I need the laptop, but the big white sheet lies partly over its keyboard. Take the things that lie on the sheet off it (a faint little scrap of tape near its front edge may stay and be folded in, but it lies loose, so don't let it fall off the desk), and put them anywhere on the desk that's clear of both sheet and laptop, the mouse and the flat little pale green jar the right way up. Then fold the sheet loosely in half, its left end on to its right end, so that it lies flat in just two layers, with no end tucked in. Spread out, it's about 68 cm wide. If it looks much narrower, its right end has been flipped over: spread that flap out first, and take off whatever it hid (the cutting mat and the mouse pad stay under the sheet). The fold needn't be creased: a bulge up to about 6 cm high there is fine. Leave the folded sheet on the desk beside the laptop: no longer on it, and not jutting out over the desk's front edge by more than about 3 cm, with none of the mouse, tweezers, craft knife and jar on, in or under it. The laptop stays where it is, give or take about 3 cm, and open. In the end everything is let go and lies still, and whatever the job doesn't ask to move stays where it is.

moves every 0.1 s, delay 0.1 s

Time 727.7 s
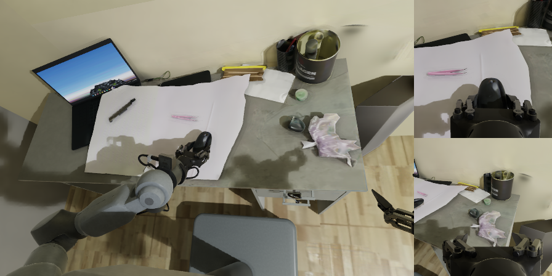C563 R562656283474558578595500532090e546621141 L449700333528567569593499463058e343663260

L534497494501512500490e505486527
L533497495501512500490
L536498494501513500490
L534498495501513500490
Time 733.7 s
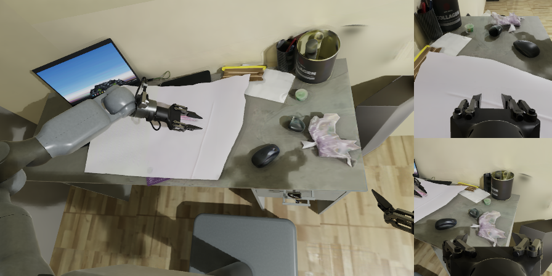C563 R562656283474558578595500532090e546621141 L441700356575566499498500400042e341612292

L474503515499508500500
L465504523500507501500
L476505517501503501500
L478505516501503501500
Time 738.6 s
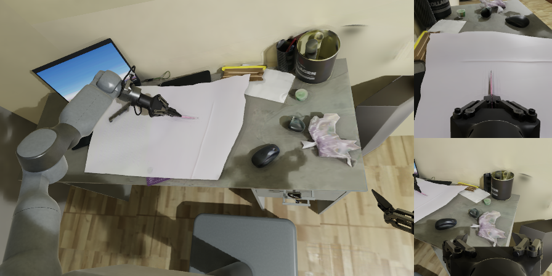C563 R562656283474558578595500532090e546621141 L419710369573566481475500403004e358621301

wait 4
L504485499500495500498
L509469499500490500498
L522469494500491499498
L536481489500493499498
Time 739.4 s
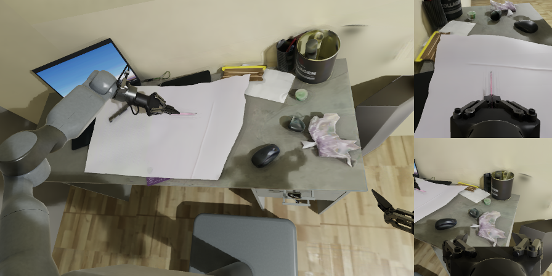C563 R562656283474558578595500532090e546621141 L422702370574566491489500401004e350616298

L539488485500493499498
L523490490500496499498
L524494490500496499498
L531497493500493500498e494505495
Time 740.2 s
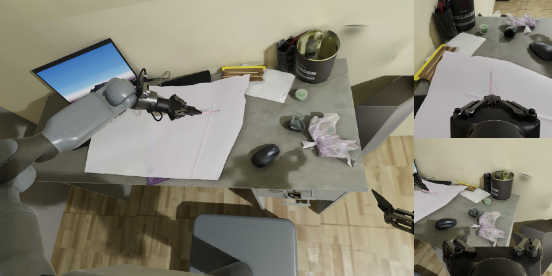C563 R562656283474558578595500532090e546621141 L445699364574567506508500400004e344614294

L539498487500493499498
L527498489499497499498
L528497490499497499498
L530499494500492500498
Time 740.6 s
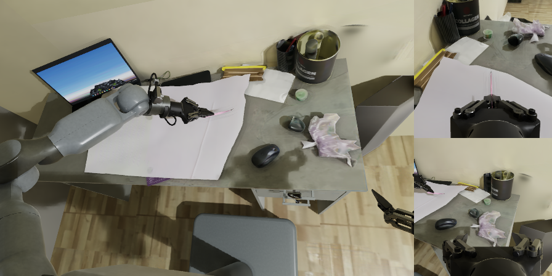C563 R562656283474558578595500532090e546621141 L456699362573567513518500402004e345617294

L540498486500493499498e509517502
L527498488500497499498e506514501
L527498491500496499498
L531499494500492500498
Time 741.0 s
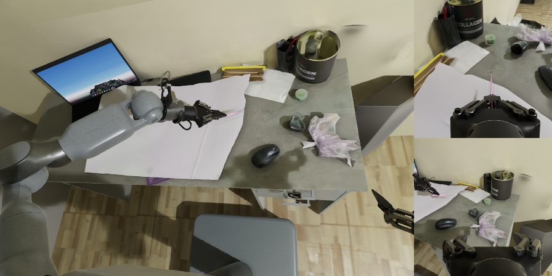C563 R562656283474558578595500532090e546621141 L467699359572567521528500404004e348621295

L541498486499494499498
L527498490500496499498
L525498492500495499498
L530500492500493500498
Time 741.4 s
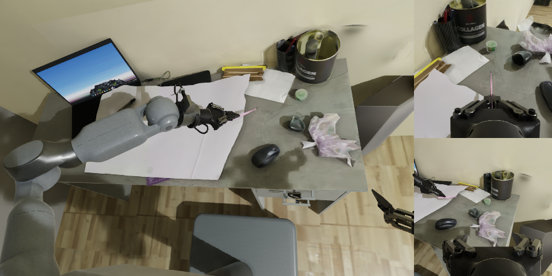C563 R562656283474558578595500532090e546621141 L479699357569566528537500407004e354625298

L540498486499494499498e526507511
L527498491499496499498e519498509
L521506494500496500498
L522511497501494500498
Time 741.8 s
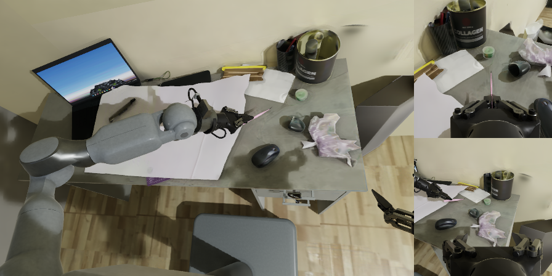C563 R562656283474558578595500532090e546621141 L491700354567566534545500411004e362628301

L525513491500495500498
L519510495499495500498e520501506
L513506497499497500498e514493507
L506507500
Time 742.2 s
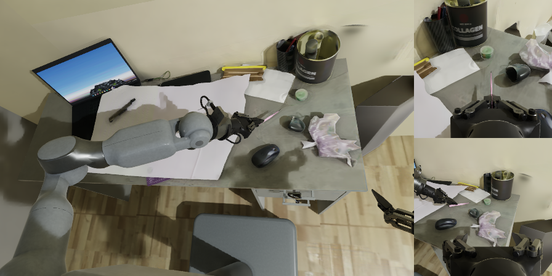C563 R562656283474558578595500532090e546621141 L499705350565567537551499414004e369631302

L502509502
L502509501
L502509499e505495503
L502507499e505492504
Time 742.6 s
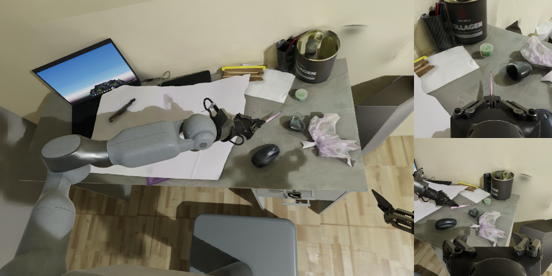C563 R562656283474558578595500532090e546621141 L500708350565567537551499414004e371631303

L501505501
L502503502
L502504501
L502504500
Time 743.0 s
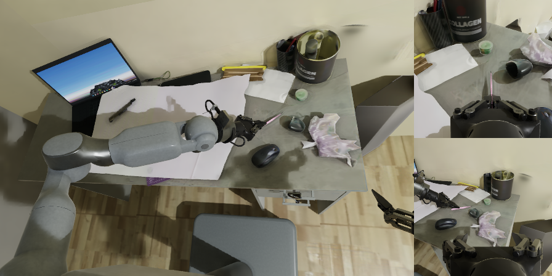C563 R562656283474558578595500532090e546621141 L500710351564567538551499414004e372629304

L502503499500500500536
L502501500500500499536e502496502
L501500500500500499527e501495502
L500499501501500500508
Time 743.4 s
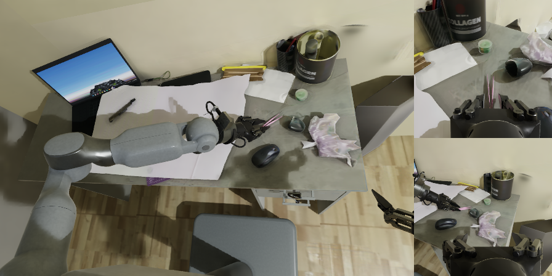C563 R562656283474558578595500532090e546621141 L500712350565566537551499414037e373629304

L501498501
hold
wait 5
L500484500
L500469500
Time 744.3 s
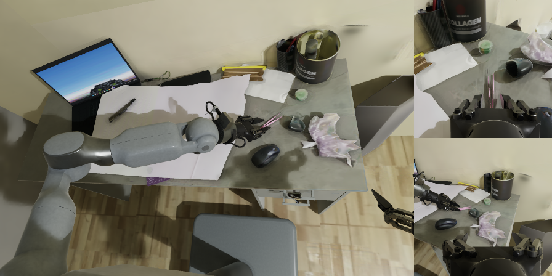C563 R562656283474558578595500532090e546621141 L500710350564567538551499414037e371627304

L483464507500500500513
L465471510499499501513
L459486512499498502509
L466494507
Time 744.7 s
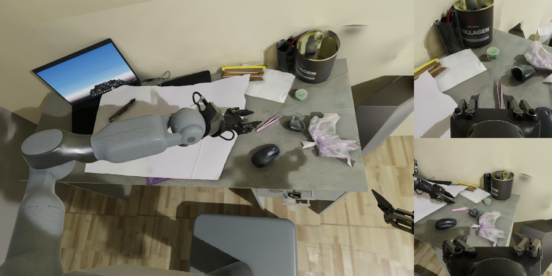C563 R562656283474558578595500532090e546621141 L490698354563567538552499415049e363621303

L465500506499500502500
L476501505e487485497
L478500506e488485497
L471501506499500501500
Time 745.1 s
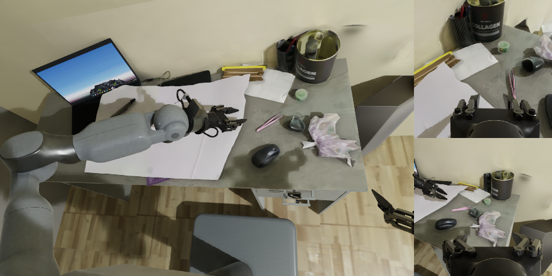C563 R562656283474558578595500532090e546621141 L480698355563568537552499414049e355616300

L461502510499498502500
L477500506
L478500505499499501500
L470501505
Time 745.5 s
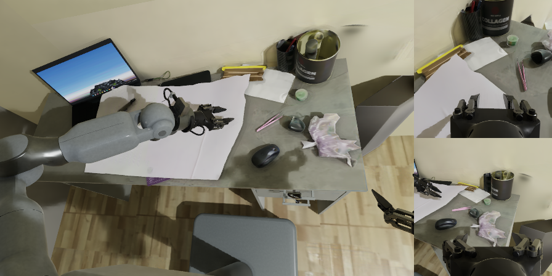C563 R562656283474558578595500532090e546621141 L468698358561570537553498415049e348612297

L461501510499499502500e481487489
L477501506e491487495
L478499507500499501500
L469501507499499501500
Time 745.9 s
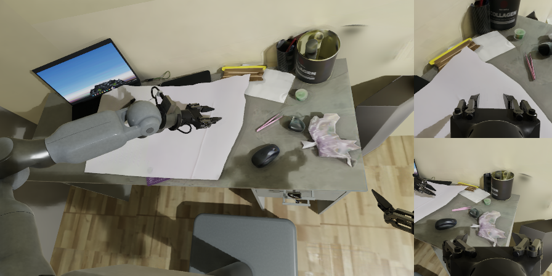C563 R562656283474558578595500532090e546621141 L457698360560571537553499415049e342609294

L461501510499498502500
L476500508
L476500507
L469501506499499501500
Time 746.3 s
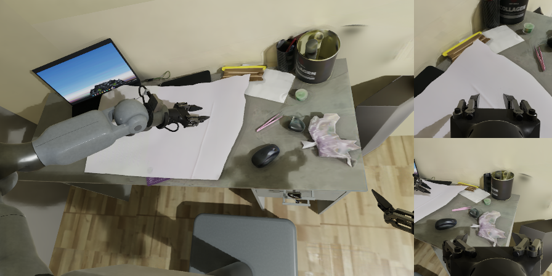C563 R562656283474558578595500532090e546621141 L446698362559573536554498416049e337607290

L460501511499498502500
L477501507
L476501508499498501500
L469501507499499502500
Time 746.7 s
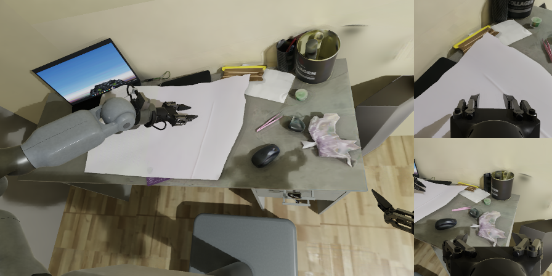C563 R562656283474558578595500532090e546621141 L435698365557574536555498417049e333605286

L460501511500498502500
L475500507
L475501507499499501500
L470500507499499501500e494493493
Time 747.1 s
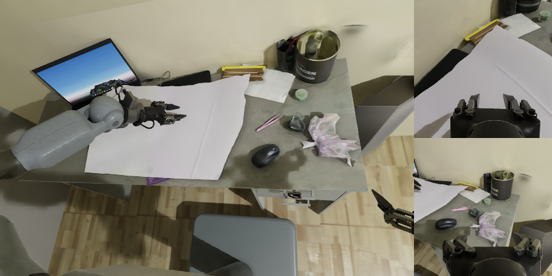C563 R562656283474558578595500532090e546621141 L423699367555575535556498417049e330603283

L460500512499498502500
L474501507
L475500508500498501500
L469501507
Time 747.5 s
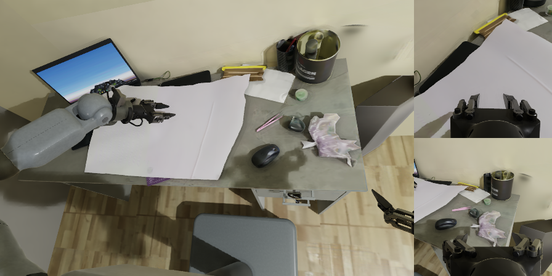C563 R562656283474558578595500532090e546621141 L412699370554577535557498418049e327601280

L460501510499498502500
L474501507
L476499508
L469501507499499501500
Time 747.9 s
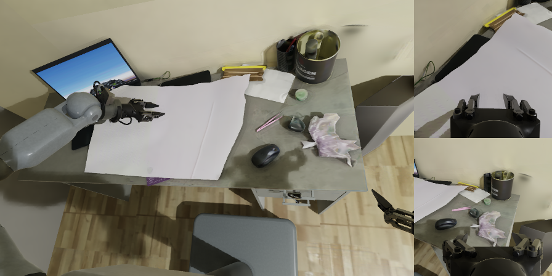C563 R562656283474558578595500532090e546621141 L401699373553578535557498418049e326601278

L459501511499497502500
L474500507
L475500507
L469500507499500501500
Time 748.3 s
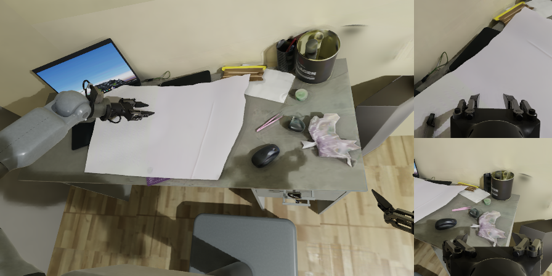C563 R562656283474558578595500532090e546621141 L390699376551579535558498419049e324600277

L459501510499498503500
L473500508e497506496
L475500506e497507496
L470501506499499500500
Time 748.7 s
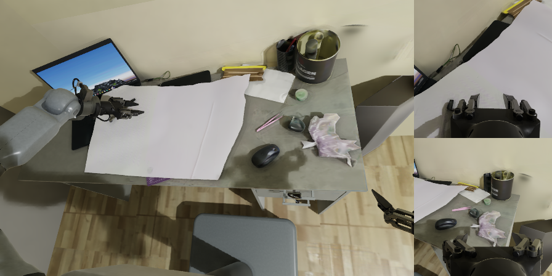C563 R562656283474558578595500532090e546621141 L378699378549580535559499419049e324601276

L459502509499497502500
L473503506
L475502505
L473502505499500501500
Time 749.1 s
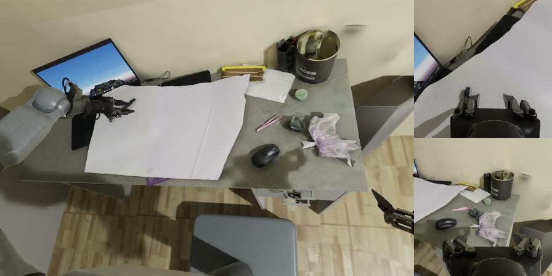C563 R562656283474558578595500532090e546621141 L367698381548581535560499420049e324602276

L469503506
L477502505499499501500e501507502
L483502503e501507501
L487501503
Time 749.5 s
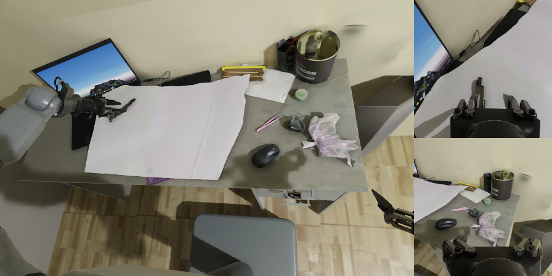C563 R562656283474558578595500532090e546621141 L357699383546582534561499421049e325603277

L488501503499499501500
L489502502
L491502501
L491503500
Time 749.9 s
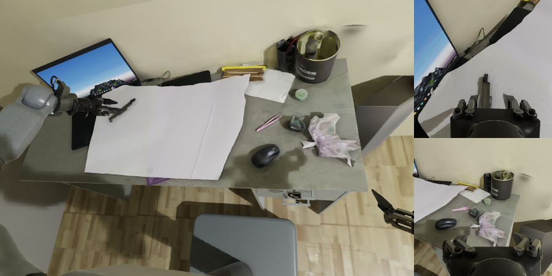C563 R562656283474558578595500532090e546621141 L354698384545582534562499421049e325604278

L492503500
L493502500
L493502500
L494502500
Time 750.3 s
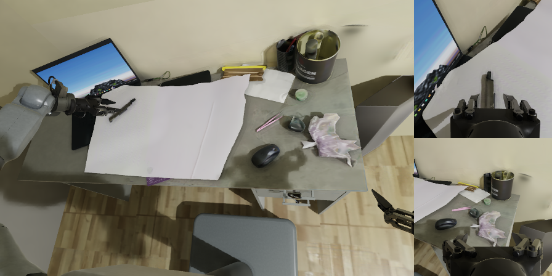C563 R562656283474558578595500532090e546621141 L351698385545582534562499421049e326604278

L496503499
L498503498
L499502498
L499502498
L499502499
hold
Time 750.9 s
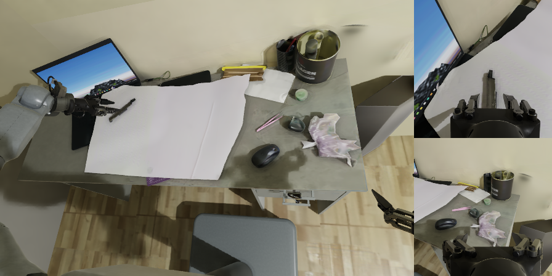C563 R562656283474558578595500532090e546621141 L351699385545582534562499421049e326604279

hold
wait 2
L502507501
L503513501
L504514502
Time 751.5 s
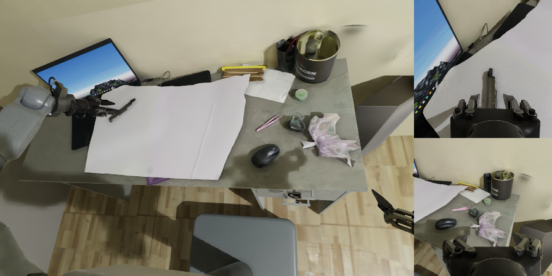C563 R562656283474558578595500532090e546621141 L351702384545583534562499421049e327605279

L502509502
L502506502500499500500
L502505503
L503505502
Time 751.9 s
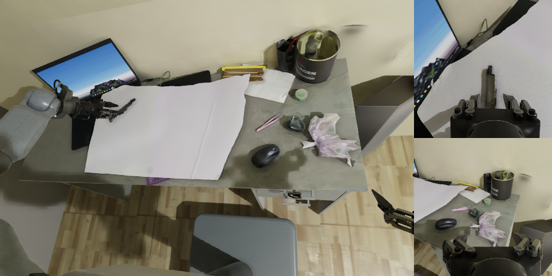C563 R562656283474558578595500532090e546621141 L352705385545583534562499422049e328607280

L502505502
L501505502
L502505502
L502503502
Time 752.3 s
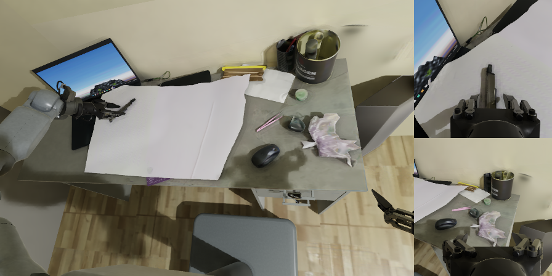C563 R562656283474558578595500532090e546621141 L352708385544583534562499422049e328608281

L502501502501499500460
L501499502501499500460
L501499500500500500463
L500499501500500500480
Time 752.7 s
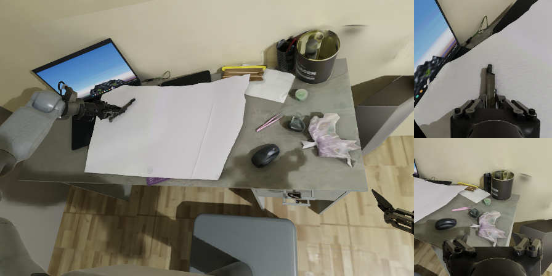C563 R562656283474558578595500532090e546621141 L352708385544583534562499422021e329608281

L500499501500500500480
L500499501500500500480
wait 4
L499488499500494500490
L497477498500489500490
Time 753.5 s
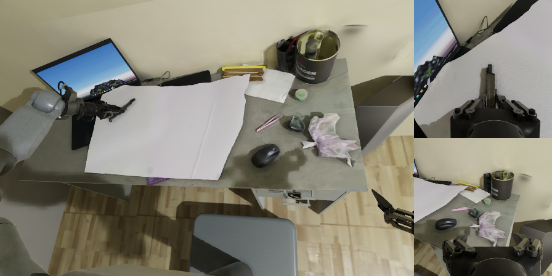C563 R562656283474558578595500532090e546621141 L351707385542584535566499425021e326607279

L491472492501486499490
L486475486501483499490
L480485480500484499490
L481492478500487499490
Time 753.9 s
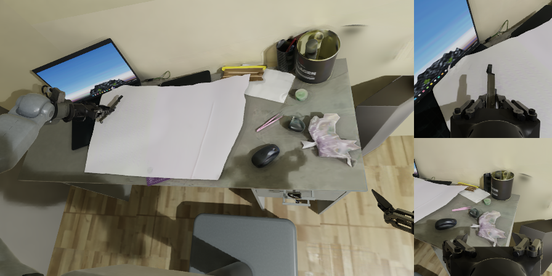C563 R562656283474558578595500532090e546621141 L344698381532583545582499443021e318603267

L481497480500489499490
L479498480501489499490
L477499479501488500490
L477499479500488500490
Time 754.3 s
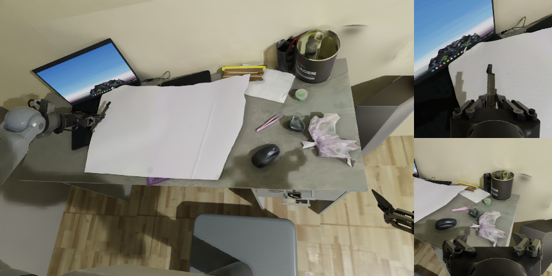C563 R562656283474558578595500532090e546621141 L333697372523583551591500459021e312603254

L478499480500488499490
L476498480500488499490
L476500479500488500490
L477499480500488500490
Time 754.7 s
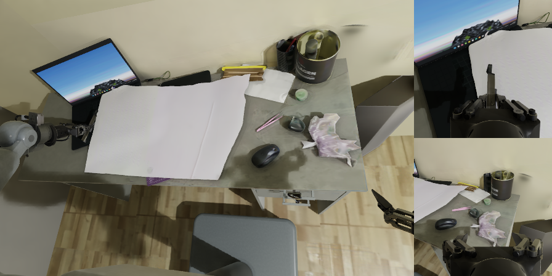C563 R562656283474558578595500532090e546621141 L323697363514583554597499477021e309604243

L476499479500488500490
L475499480501488500490
L476499479501488500490
L475499479500487500490
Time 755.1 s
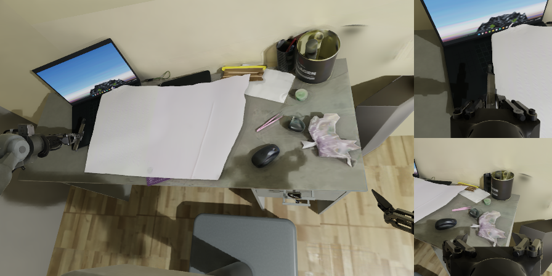C563 R562656283474558578595500532090e546621141 L312697355503583556600500495021e307605232

L476499480500488499490
L476499481500488499490
L473500479500487500490
L476499480500488500490
